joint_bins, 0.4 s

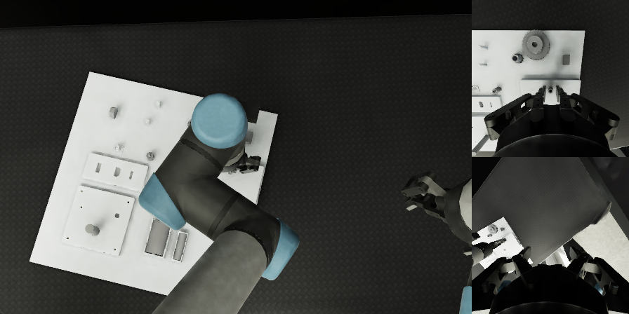R joints -204 -116 116 -89 -89 18, 331 -244 318, 0 2 -100, -67 -74 -1, 85. L joints -218 -70 117 -137 -90 -22, 489 46 47, 1 0 -100, -27 -96 0, 23. Camera 246 34 1099, 24 -1 -97, -5 -100 0

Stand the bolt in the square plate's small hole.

128 128 128 128 128 128 255 128 128 128 128 128 128 70
